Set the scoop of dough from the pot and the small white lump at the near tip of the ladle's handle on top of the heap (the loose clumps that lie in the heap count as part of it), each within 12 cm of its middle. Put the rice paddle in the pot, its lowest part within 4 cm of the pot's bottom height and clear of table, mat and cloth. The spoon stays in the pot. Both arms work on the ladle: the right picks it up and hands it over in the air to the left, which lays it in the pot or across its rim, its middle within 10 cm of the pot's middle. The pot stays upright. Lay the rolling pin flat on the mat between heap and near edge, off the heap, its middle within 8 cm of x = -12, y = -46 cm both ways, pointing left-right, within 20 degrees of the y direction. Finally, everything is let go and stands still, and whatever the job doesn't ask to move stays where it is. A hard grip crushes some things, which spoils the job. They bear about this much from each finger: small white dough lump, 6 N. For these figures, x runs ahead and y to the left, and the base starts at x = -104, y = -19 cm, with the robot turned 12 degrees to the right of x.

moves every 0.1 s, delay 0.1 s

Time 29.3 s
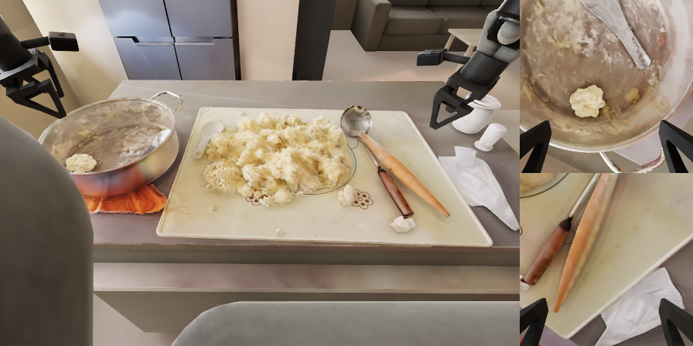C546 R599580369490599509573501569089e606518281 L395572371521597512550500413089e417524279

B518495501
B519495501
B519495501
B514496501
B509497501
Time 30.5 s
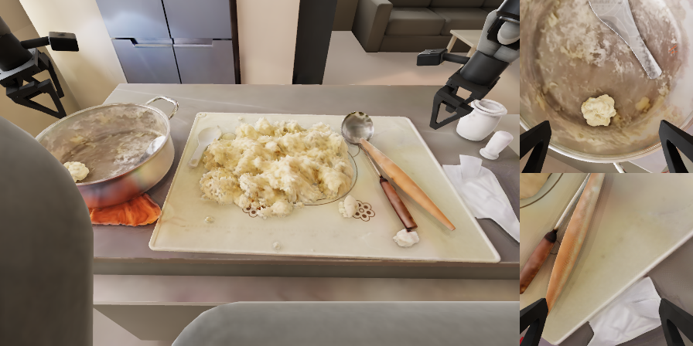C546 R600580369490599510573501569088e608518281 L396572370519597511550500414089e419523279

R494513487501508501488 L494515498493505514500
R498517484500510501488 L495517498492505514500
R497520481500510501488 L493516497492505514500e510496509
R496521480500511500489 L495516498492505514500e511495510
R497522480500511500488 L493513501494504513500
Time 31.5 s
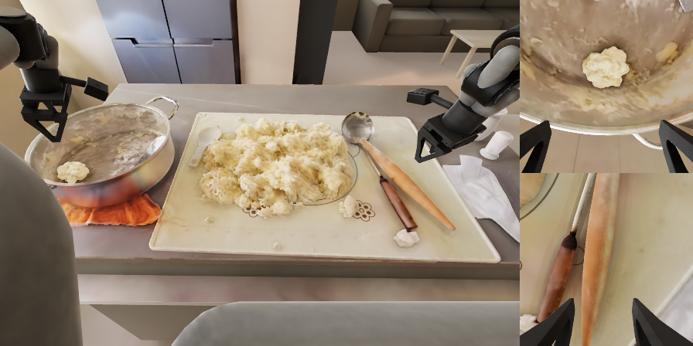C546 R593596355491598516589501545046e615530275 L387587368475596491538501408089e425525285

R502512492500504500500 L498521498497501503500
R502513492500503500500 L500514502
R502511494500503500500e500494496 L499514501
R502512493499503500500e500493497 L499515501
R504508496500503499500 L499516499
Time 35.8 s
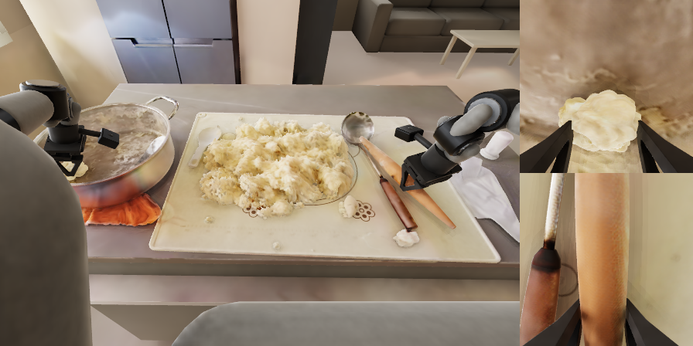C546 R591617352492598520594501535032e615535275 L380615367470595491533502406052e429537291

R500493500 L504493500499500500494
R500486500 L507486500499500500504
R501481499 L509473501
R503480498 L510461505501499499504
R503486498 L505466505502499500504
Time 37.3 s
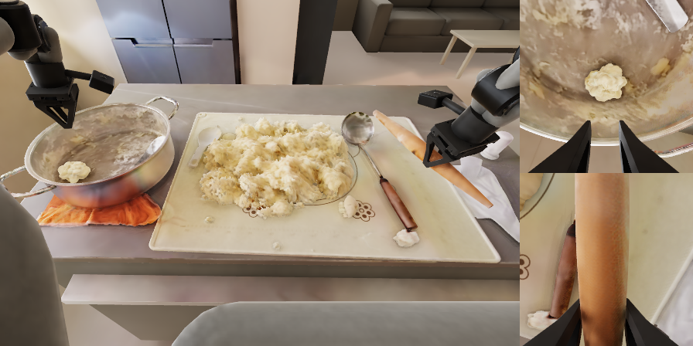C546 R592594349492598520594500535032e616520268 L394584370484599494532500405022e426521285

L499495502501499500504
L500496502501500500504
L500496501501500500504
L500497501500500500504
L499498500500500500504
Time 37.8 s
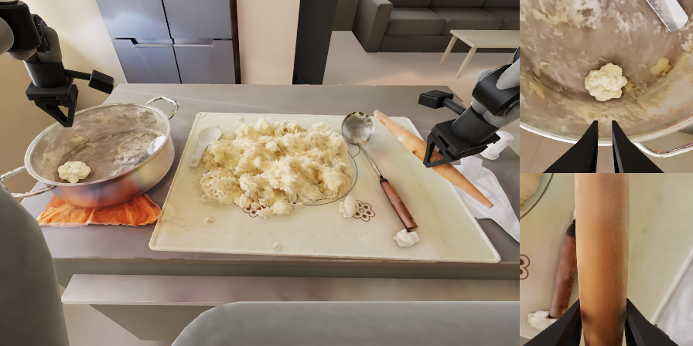C546 R593594349492598520594500535032e616520268 L393584370484599494533500405010e426521285

L500499501500500500504
L500499500500500500504
L500499500500500500504
L501499500500500500504
L500500500500500500504
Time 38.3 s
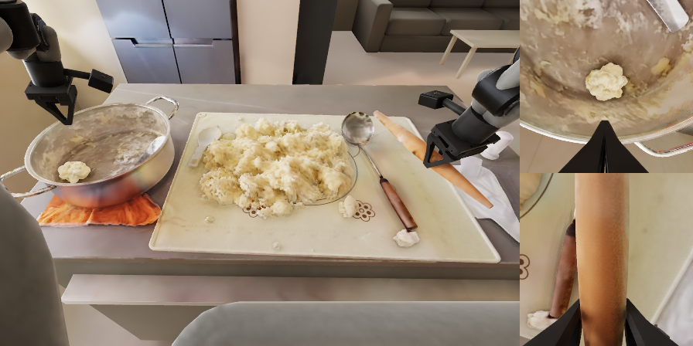C546 R593594348492598520594501535032e616520268 L393584370484599495533500406000e426521285

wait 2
L496507498499501502528
L492515497499501504528
L487525496498502506540
L486533492497502506533
L488531493497502505522
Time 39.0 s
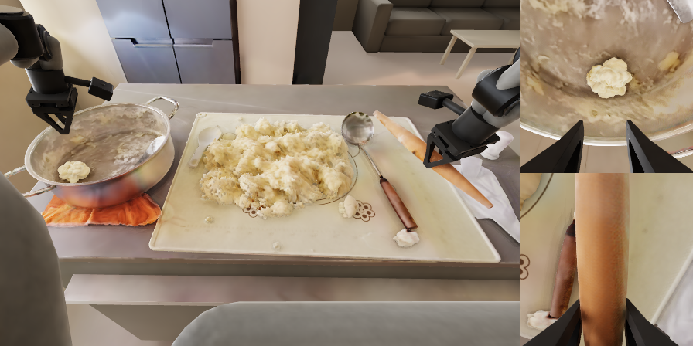C546 R593594348492598520594501535032e616520268 L390589370479598494532501405042e426523286

L493525496498502504536
L496519499499502502530
L499518499499501501518
L498515499
L499512499
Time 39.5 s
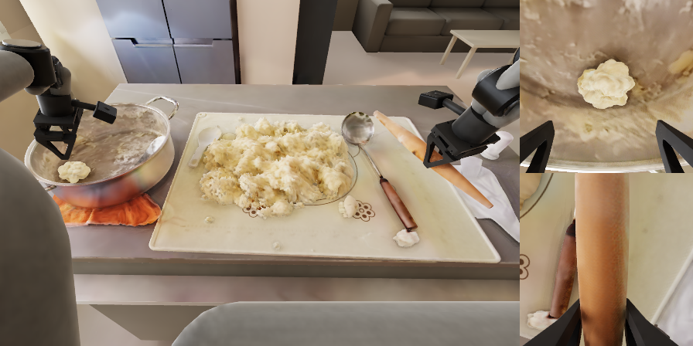C546 R593594348492598520594501535032e616520268 L387599368474596492531500405084e426527287

L499510499
L499509500e504500504
L498508500500501501500e504500504
L500508500
L502506502
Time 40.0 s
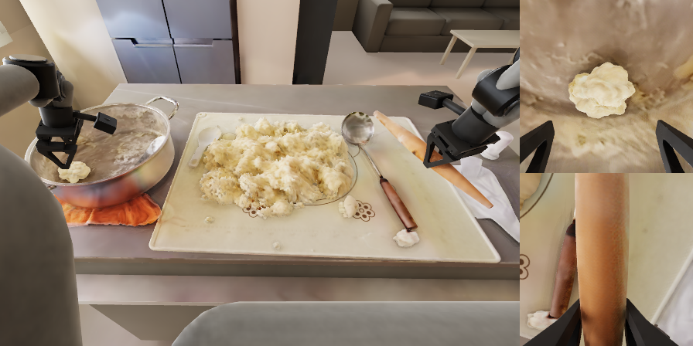C546 R593594348492598520594501535032e616520268 L385604366473596490532499405084e427529288

L502503502
L503501502
L502500501
L502500502
hold
hold
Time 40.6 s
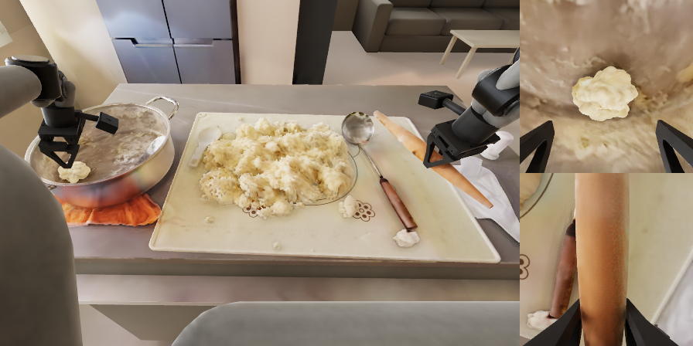C546 R593594348492598520594501535032e616520268 L385605367473596491531500405084e427529288

hold
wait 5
L498510499
L496519499500501500500
L496519497
L497517496
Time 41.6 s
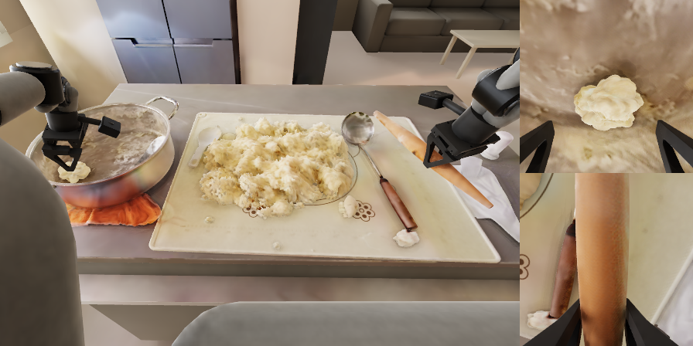C546 R593594348492598520594501535032e616520268 L385610367473596492529500404084e428531289

L496512499
L496509499
L497510497
L497508498
L497507499
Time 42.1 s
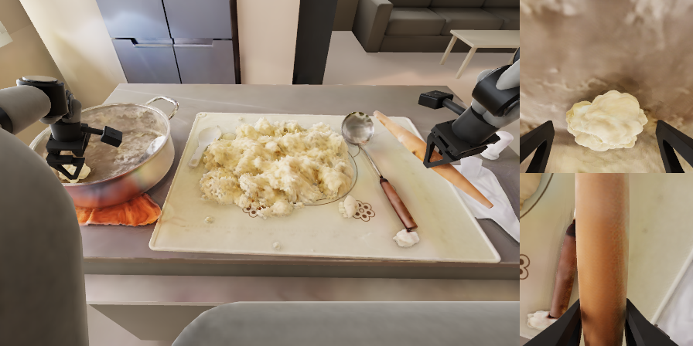C546 R593594348492598520594501535032e616520268 L384614367473596492529500404084e429534290

L498505499
L498505498
L498505498
L496506498
L497506498
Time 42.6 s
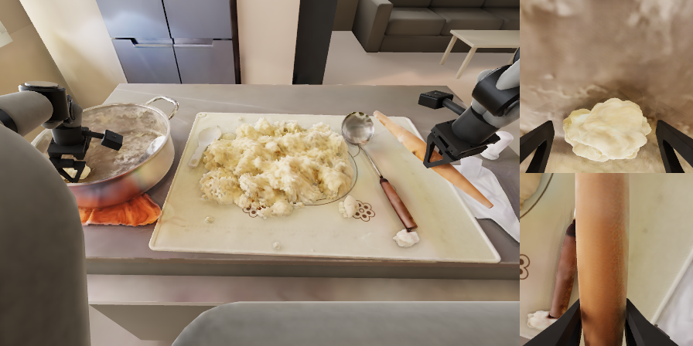C546 R593594348492598520594501535032e616520268 L383617367473596492529500404084e429536291

L498504499
L499502499
hold
hold
hold
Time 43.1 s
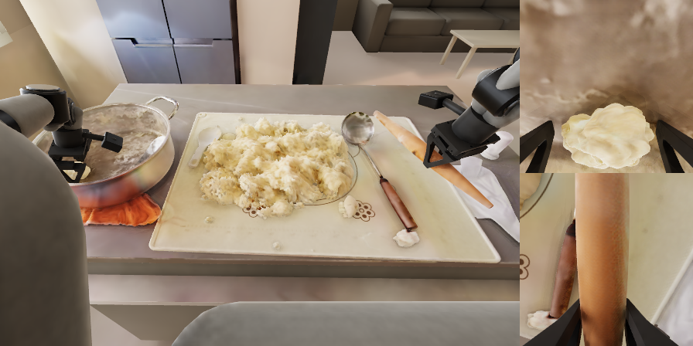C546 R593594348492598520594501535032e616520268 L383618367473596492529500404084e430537292

L499500498
hold
L498499499
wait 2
L499500499499500501494
L499500499499500501494
L500500499500500500488
L501500500500500500488
L500499500500500500488
L500499500500500500488
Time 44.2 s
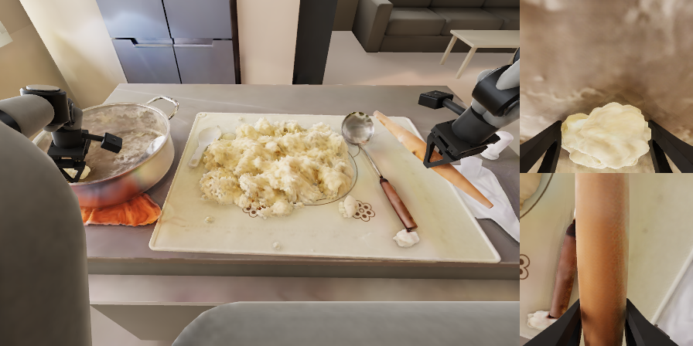C546 R593594348492598520594501535032e616520268 L382618366472596492529500404068e430537292

L501499500500500500488
L500499500500500500488
L499499500500500500494
L500499500500500500494
L501499500500500500494
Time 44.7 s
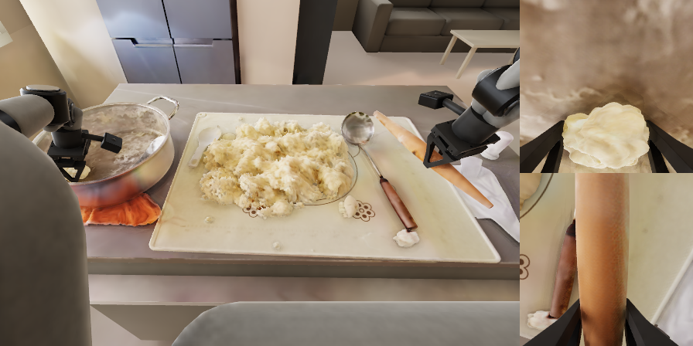C546 R593594348492598520594501535032e616520268 L382618366472596492529500404065e430537292

L500499501500500500504
hold
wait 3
L503494501
L504489501
L504480501
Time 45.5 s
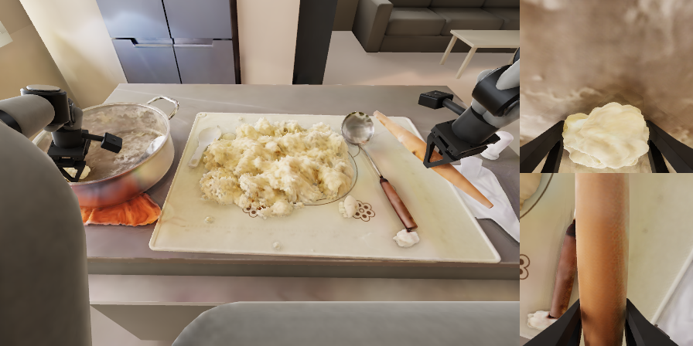C546 R593594348492598520594501535032e616520268 L382618366472596492529500404065e430536291

L504476500
L505461503501499499500
L506450504
L509443506503498496500
L512442507504498492500
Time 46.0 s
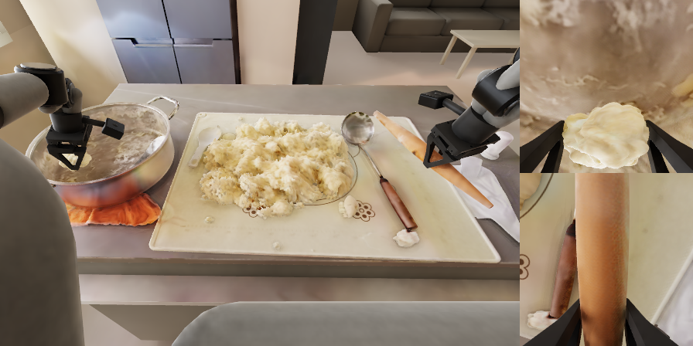C546 R593594348492598520594501535032e616520268 L388606367476597491528498404065e428530289

L512442506504498491500
L513441506504499491500
L509460506503500494500
L502481503
L499494499
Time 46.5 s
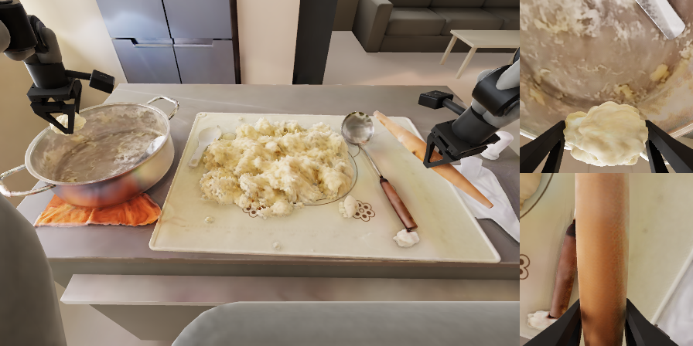C546 R593594348492598520594501535032e616520268 L395583372488599498530502405057e427520285

L498498496499500500488
L498498496499500500494
L499498498500500500488
L500500500500500500488
L500500500500500500488
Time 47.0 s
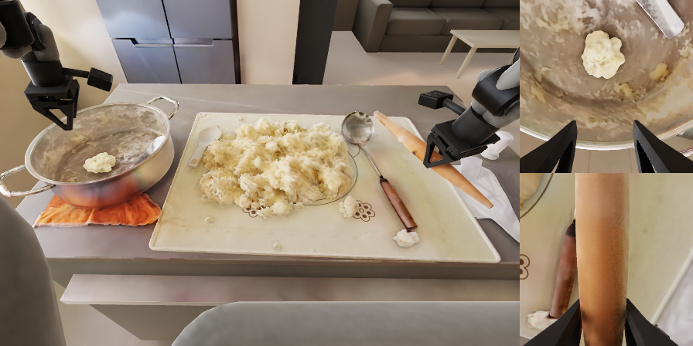C546 R593594348492598520594501535032e616520268 L394584371488599497530501405042e427520285

L500499501500500500488
L501498501500500500488
L501499501500500500488
L501499501500500500488
L501499501501500500489
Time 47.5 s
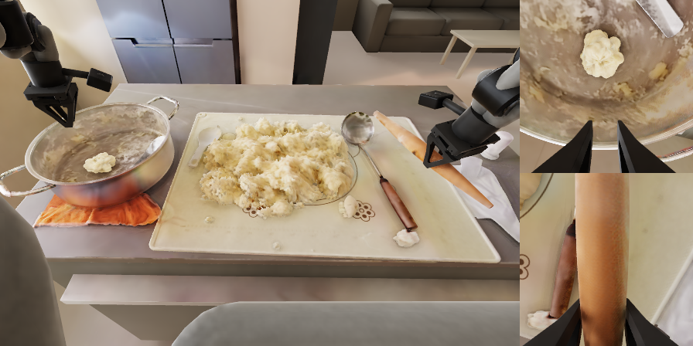C546 R593594348492598520594501535032e616520268 L394584371488599496530500405015e427520285

L501499501500500500492
L500498501500500500494
L500499500500500500495
hold
hold
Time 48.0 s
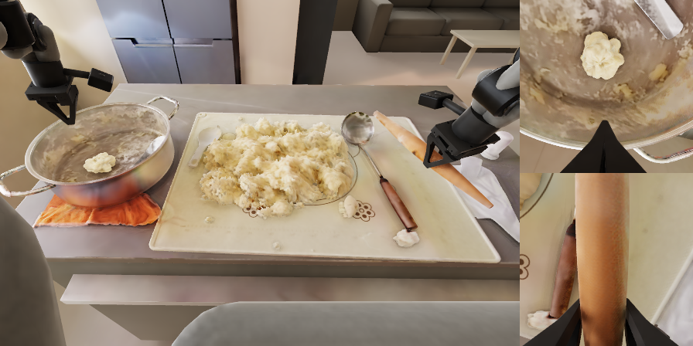C546 R593594348492598520594501535032e616520268 L394584371488599496530500405000e427520285

hold
L501508501501496498527
L501517502502492496527
L502529504503488494540
L503532504503488494532
L503526503503491496521
L502520503502494497535
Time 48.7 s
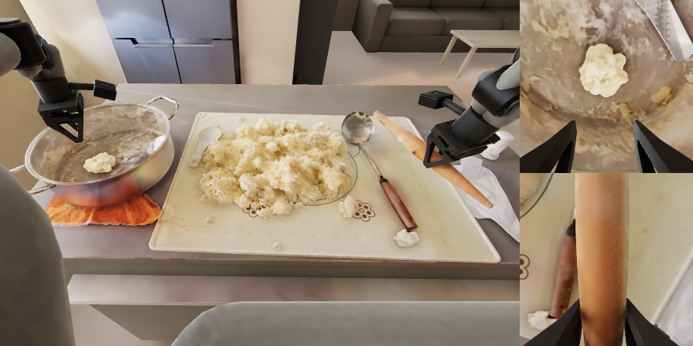C546 R593594348492598520594501535032e616520268 L395595371496600498544500410053e427525288

L501516503502496498530
L501515503501497499518
L501514502
L501510502501498499500
L500508502
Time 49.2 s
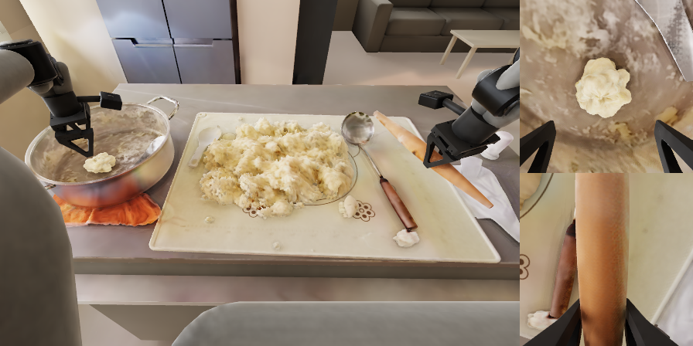C546 R593594348492598520594501535032e616520268 L396601372499600499548500412082e428529289

L499507501501497500500
L499508501
L500508502
L500506502501498499500
L500503502
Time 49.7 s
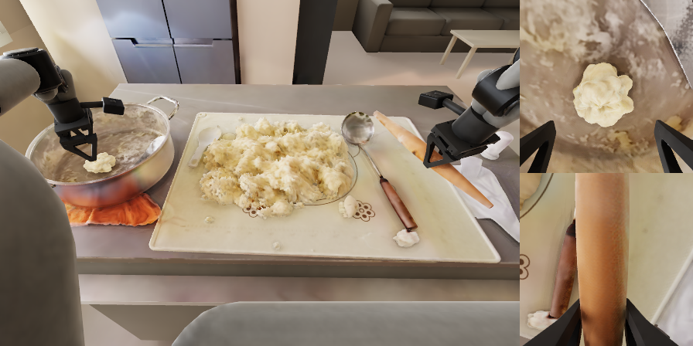C546 R593594348492598520594501535032e616520268 L396605372499600499550500413082e428530290

hold
hold
hold
hold
hold
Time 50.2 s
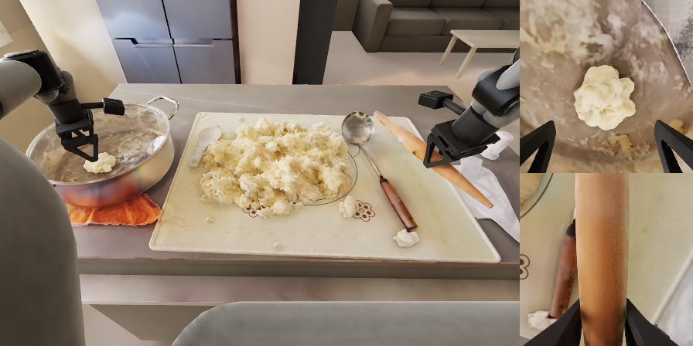C546 R593594348492598520594501535032e616520268 L396606372500600500550500414082e429531291

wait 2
L498510499500497501500
L496519499500494501500
L498519498499496500500
L500516498
L501512501500500500500
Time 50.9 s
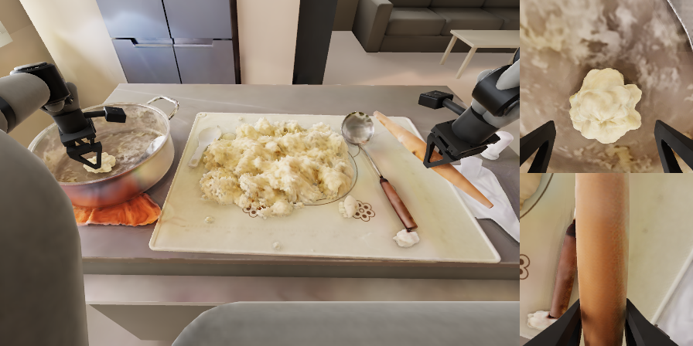C546 R593594348492598520594501535032e616520268 L395612372499600500556500417082e430534292

L500508501
L502509500
L501508501
L501508501
L501506500
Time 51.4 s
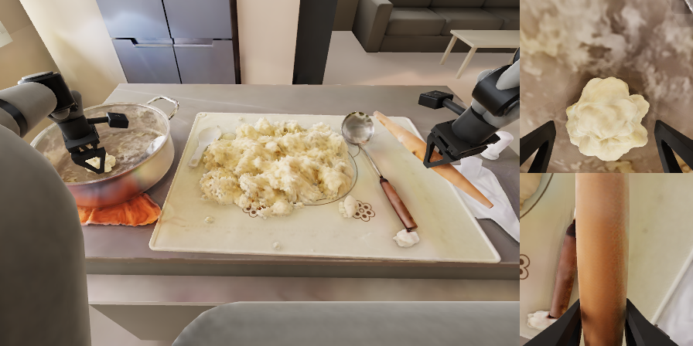C546 R593594348492598520594501535032e616520268 L394617372499600500557501418082e431537293

L501504500
L501504501
L500506500
L501507501
L502504500
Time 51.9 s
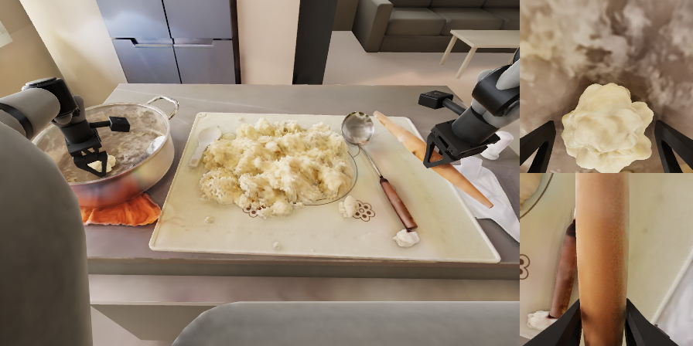C546 R593594348492598520594501535032e616520268 L394619373499600501557501418082e432538294

L503504499
L502504499
L501504498
L503503499
L503503499
L501504499
L501504498
L503504499
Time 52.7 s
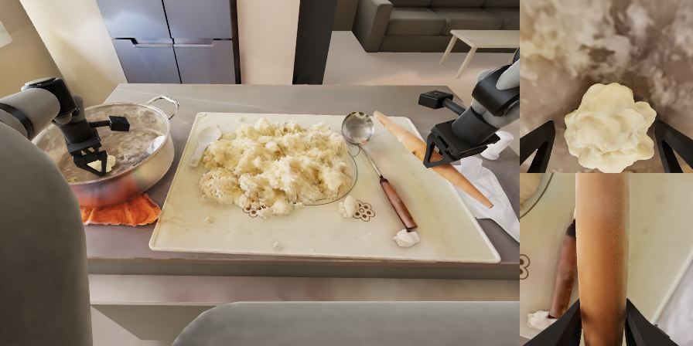C546 R593594348492598520594501535032e616520268 L394619373499600501557502418083e432538294

L502503499
L501504498
L503503499
L503503499
L502503498
L501504498
L502501498
L504498500
L504498500
L505499501
L505499501500500500494
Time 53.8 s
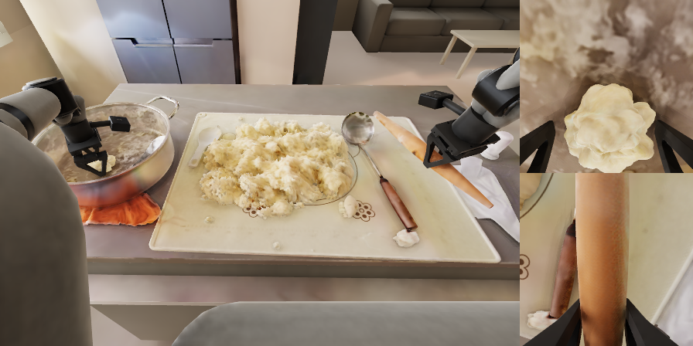C546 R593594348492598520594501535032e616520268 L394619373498600501556502417083e432538294

L505499501500500500494
L504499501500500499488
L502499502500500500488
L502499502500500500488
L503499501500500500488
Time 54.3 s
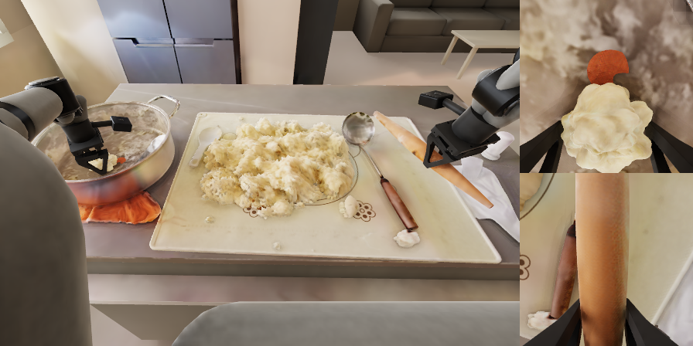C546 R593594348492598520594501535032e616520268 L395619373498600500556501417064e432538294

L503499501500500499488
L501498501500500500488
L501498501500500500488
L502499501500500500494
L502499501500500500494
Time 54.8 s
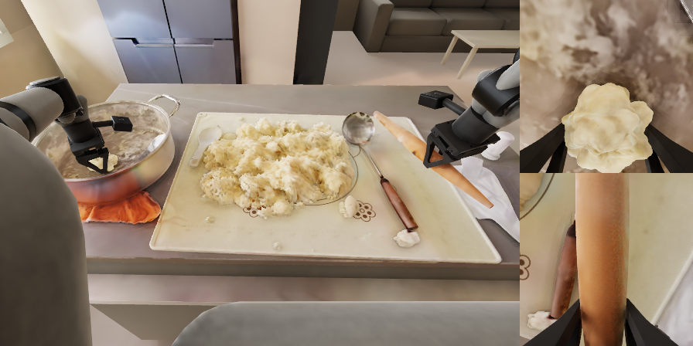C546 R593594348492598520594501535032e616520268 L395619373498600500556501417058e432538294

L501498501500500500494
L501498501500500499504
hold
hold
hold
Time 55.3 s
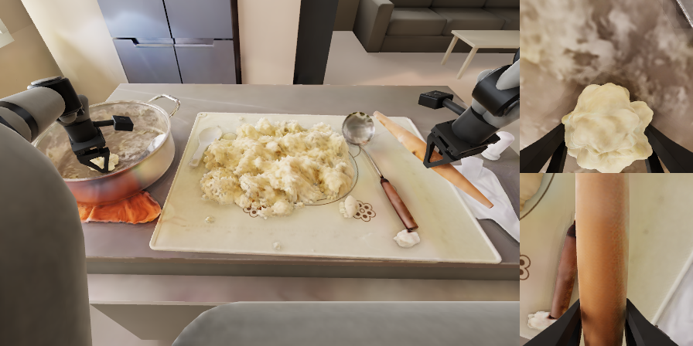C546 R593594348492598520594501535032e616520268 L396619373498600501556501417058e432538295

hold
hold
L500496499
L499493499
L498490499
L497490499
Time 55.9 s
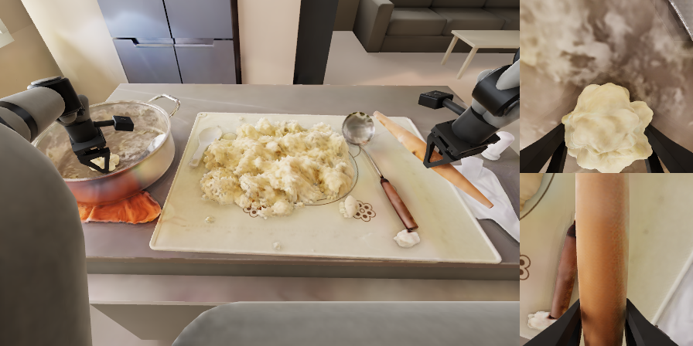C546 R593594348492598520594501535032e616520268 L397619373500600500555500417058e432538294

L496492499
L495493499
L495494499
L495494499
L495494500
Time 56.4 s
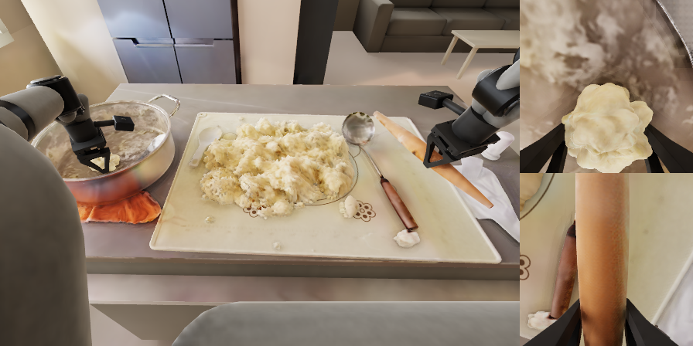C546 R593594348492598520594501535032e616520268 L397618372500600499555499417058e432538294

L495494500
L496495500
L497497500
hold
hold
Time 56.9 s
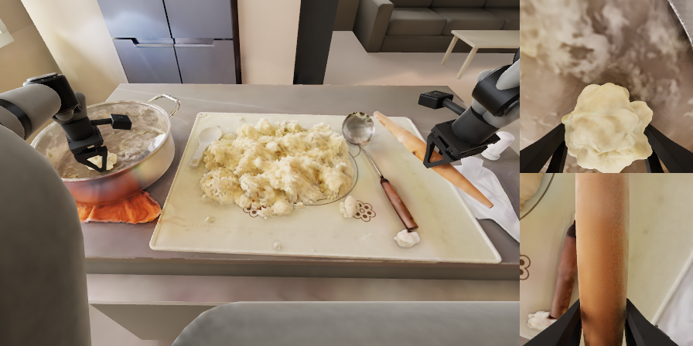C546 R593594348492598520594501535032e616520268 L396617372499600500556500417058e431536293

hold
R491499496499495500500 L501490500
R482499492499490500500 L501480500
R474500489499487501500 L502467502
R475500488499487501500 L502461501
R482500490499490500500 L503466500
R485500491498491500500 L509467500501500499500
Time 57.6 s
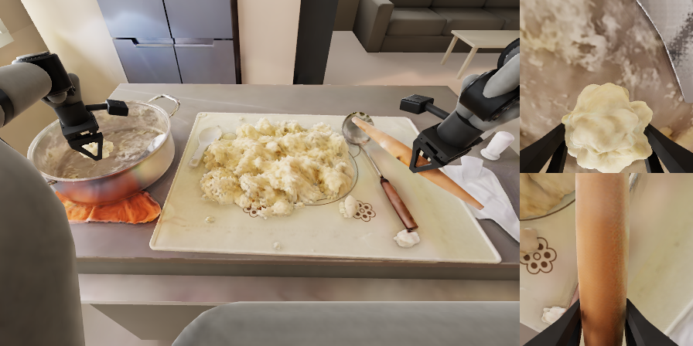C546 R583594345487598518586502550032e616520268 L397606373499600500556500417058e430531291

R484500490498490500500 L513468499501499499500
R480499490499489501500 L516464501502499498500
R484500492499492501500 L510472502
R486500493499492500500 L515479501501499498500
R483499492499490500500 L525482500501499498500
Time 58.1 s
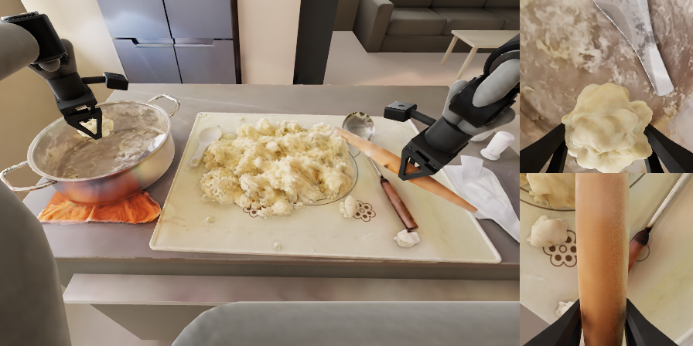C546 R576595341485598514578503563032e616520268 L404591374501600503558502418058e428522287

R476499489499488501500 L533479501501499497500
R483498494500492501500 L522482503
R485497495500493501500 L520489502502499499500
R483498494500491500500 L528497500501499498500
R477498492499488501500 L537498502502499497500
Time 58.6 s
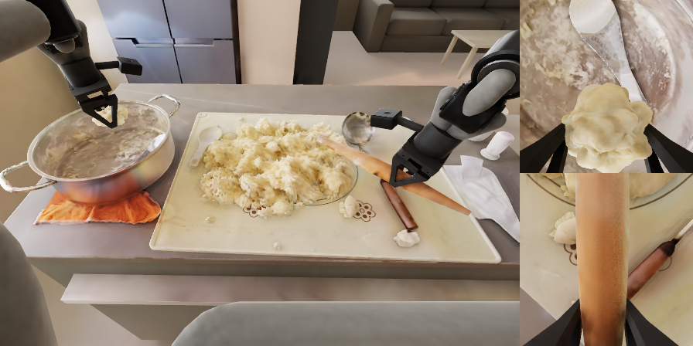C546 R568596337483598510567505574032e615520269 L418585374505600504560500420058e428518286

R482497494499491501500e495494504 L528496504
R484497495500492500500e495493503 L528497504502500499500
R481495496501491501500 L533498504502499498500
R477495496501489501500 L540498504502500498500
R481496495500491501500 L531497504
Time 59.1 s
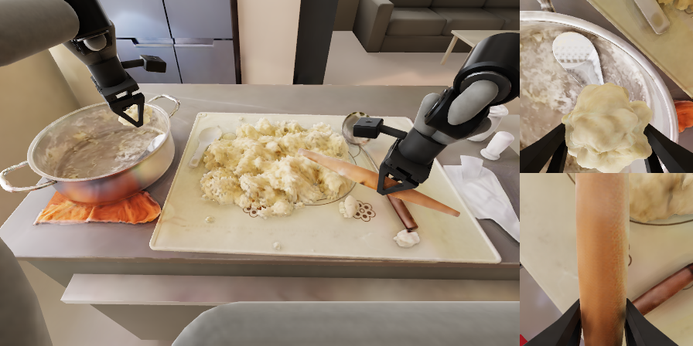C546 R560596333481598505555506583032e614520271 L433584376509599508561501421058e429518286

R482498494500491501500 L529498504502500498500
R482498493500490501500 L532498504502499498500
R476497491499488501500 L538499504502499497500
R481496494500491501500 L533498504502500497500
R482496495500492501500 L531500504502500498500
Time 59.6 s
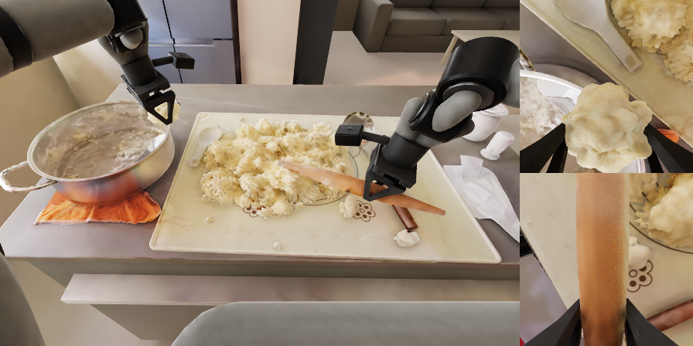C546 R553597330480598501543508590032e613520273 L447583377511599511562501422058e431519289

R482498494500490501500e493492505 L532503504502499498500
R476498491500488501500e492492507 L540503505502499497500
R483495496501492501500 L533504502501500497500
R484494499501492501500 L530507502501500497500
R480498494500490501500 L532507503502499497500
